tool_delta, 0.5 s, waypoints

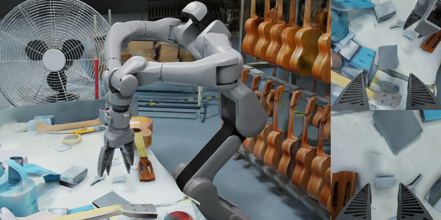R -198 806 1460, 1 100 1, -98 1 -18, 75. L -174 666 1227, -11 98 13, 76 0 65, 118. Base. Camera 853, 0 34 94, 100 0 0

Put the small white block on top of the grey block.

R508500514499500495499 L500500500499500500500 B500500499
